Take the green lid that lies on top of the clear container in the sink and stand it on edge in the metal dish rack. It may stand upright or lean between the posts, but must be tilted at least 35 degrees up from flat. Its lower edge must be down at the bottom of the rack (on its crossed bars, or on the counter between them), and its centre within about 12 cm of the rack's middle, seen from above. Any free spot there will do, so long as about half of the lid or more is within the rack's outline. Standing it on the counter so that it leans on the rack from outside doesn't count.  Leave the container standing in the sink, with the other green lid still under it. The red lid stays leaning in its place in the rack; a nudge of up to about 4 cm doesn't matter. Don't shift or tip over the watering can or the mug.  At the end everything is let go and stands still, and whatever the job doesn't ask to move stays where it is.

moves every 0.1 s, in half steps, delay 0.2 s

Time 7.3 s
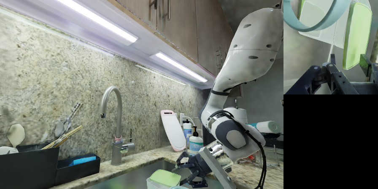C490 R540565389427559534447419526037e598429305

hold
hold
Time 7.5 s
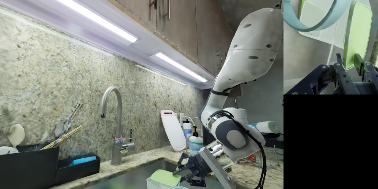C490 R540565389427559534447419526026e598429305

hold
hold
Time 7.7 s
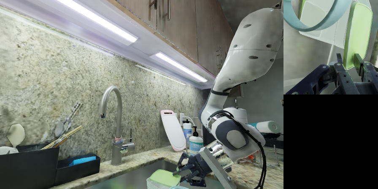C490 R540565389427559534447419526026e598429305

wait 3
R498498500500500500491
R498498500500500500491
R500498500500500500494
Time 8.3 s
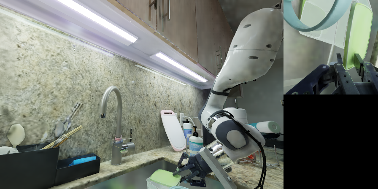C490 R540565389427559534447419526025e598429305

R502502498
R509508495
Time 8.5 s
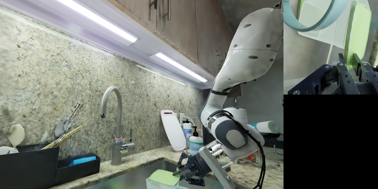C490 R539564390426558534447419525018e598429305

R509508495
R507506495
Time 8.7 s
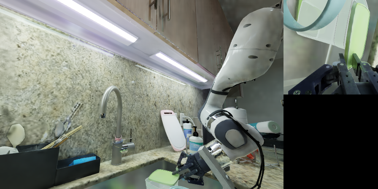C490 R539564390426558534447419525018e598429305

R507506495
R505506495
R505504497
R503502496500500500481
R502498498500500500481
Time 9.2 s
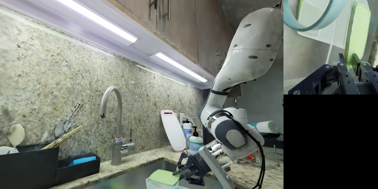C490 R539564390426559534447419526018e598429305

R498480500500500500481
R494464501
